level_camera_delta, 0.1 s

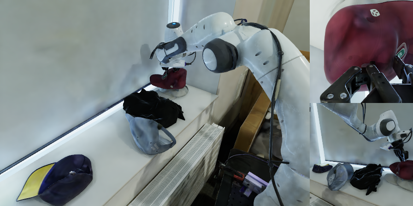R 102 506 1113, 4 92 38, -99 -1 11, 35. Camera 661, 0 55 83, 100 0 0

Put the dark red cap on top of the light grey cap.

R503507504502503499465
